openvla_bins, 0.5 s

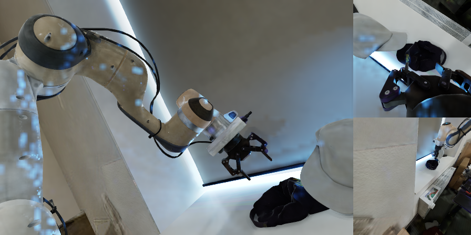R 268 168 735, 71 70 -11, -67 71 20, 88. Camera 401, -44 -90 3

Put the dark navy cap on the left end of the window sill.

142 127 130 124 125 123 255
